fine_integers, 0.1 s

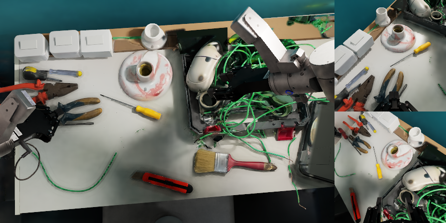R 362 -117 176, 12 63 -77, 72 -59 -36, 44. L 323 237 107, 48 -59 -65, -78 -63 -1, 0. Camera 152 -1 970, 19 0 -98, -2 -100 0
36201,-11675,17604,-23283,-9481,-5012,4419,32268,23713,10661,23135,-11148,10762,0

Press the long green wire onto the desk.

34280,-9326,16553,-23168,-10450,-3986,4309,30214,22712,10131,22722,-11827,10429,0
